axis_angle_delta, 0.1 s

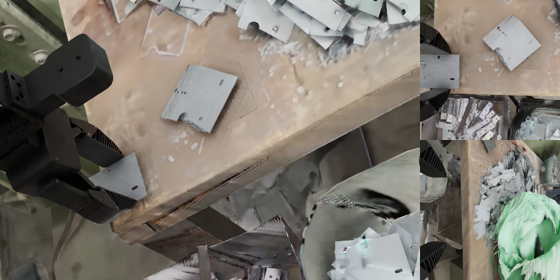R 374 -235 117, 81 11 -58, 13 -99 0, 94. L 482 165 17, 3 -12 -99, -98 -19 -1, 57. Camera 72 -243 702, 49 34 -80, -12 -88 -45

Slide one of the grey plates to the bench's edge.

left position: -0.3 0.3 -0.8; rotation: -0.05 0.17 -0.99 0.6; gripper: 4.6
